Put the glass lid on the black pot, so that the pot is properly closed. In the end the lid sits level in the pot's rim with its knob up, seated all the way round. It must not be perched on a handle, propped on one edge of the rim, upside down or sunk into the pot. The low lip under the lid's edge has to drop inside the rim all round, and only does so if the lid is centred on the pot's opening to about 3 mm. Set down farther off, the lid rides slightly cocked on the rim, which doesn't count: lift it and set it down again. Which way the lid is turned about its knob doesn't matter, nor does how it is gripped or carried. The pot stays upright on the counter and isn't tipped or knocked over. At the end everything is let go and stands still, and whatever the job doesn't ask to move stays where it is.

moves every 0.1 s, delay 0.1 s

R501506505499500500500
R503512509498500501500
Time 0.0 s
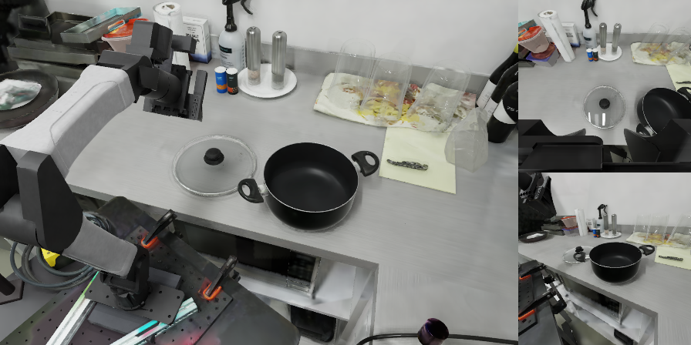C548 R459629413520569570596500473074

R505524518495500502500
R507536525491500503500
R507535523491500503500
R507534524490500503500
R507531525490500503500
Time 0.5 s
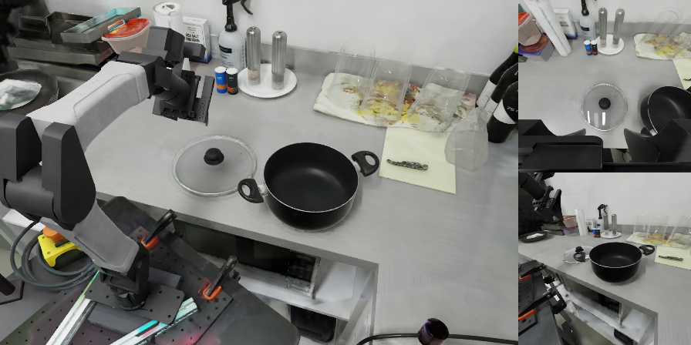C548 R461640419518575563596500473074

R508533529489500503500
R507541526487500504500
R506545522486500504500
R505545520485500504500
R505545519485500504500
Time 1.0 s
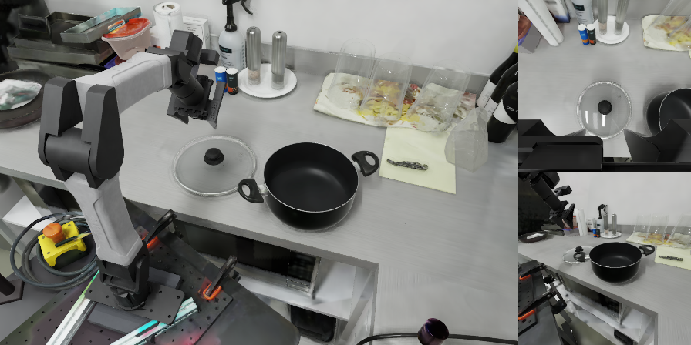C548 R464651430516583554596500473074

R504546515486500504500
R503544510486500504500
R500535502488500503500
R499530501491500503500
R499527499493500502500
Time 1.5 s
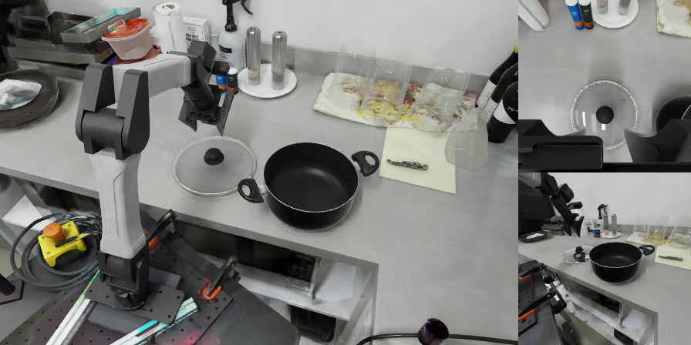C548 R466665438513589543596500473074

R500527500493500502500
R500527501494500502500
R500525501495500502500
R500519500496500501500
R500517501497500501500
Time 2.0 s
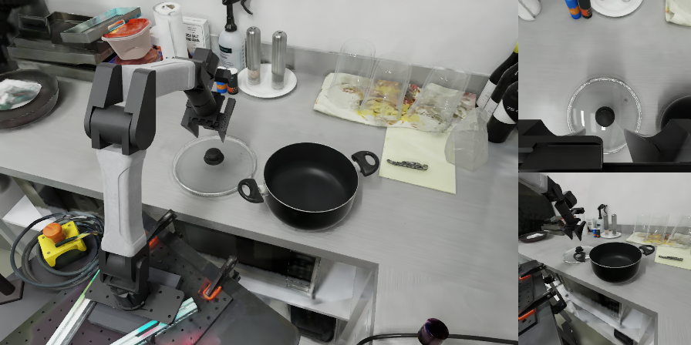C548 R466670439511591540596500473074

R500518501
R500520501
R500521501497500501500
R499520499497500501500
R499518498497500501500
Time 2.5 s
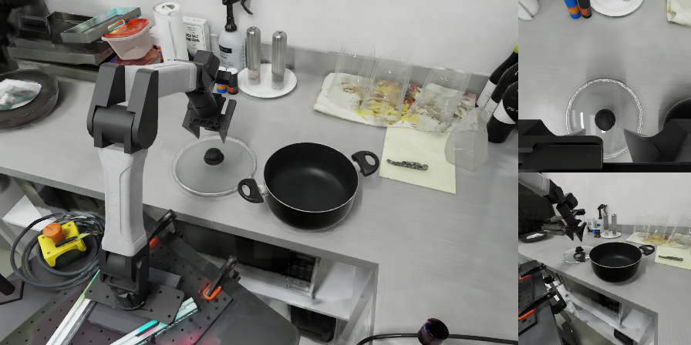C548 R466673440512591540596500473074

R498517497496500501500
R498517495496500501500
R498517494495500501500
R498517494495500501500
R498517494495500502500
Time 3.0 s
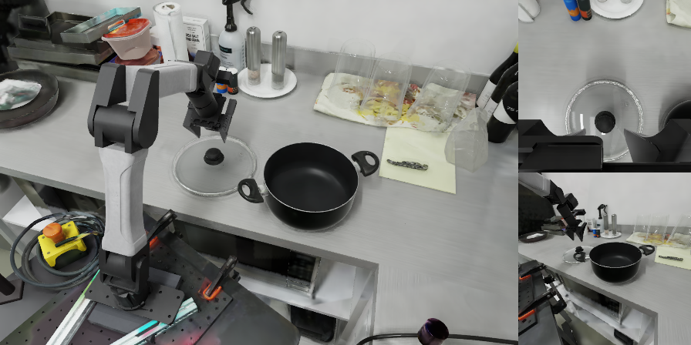C548 R467673441512591541596500473074

R498515494496500502500
R499510495497500501500
R498504496
R499502497
R499502497
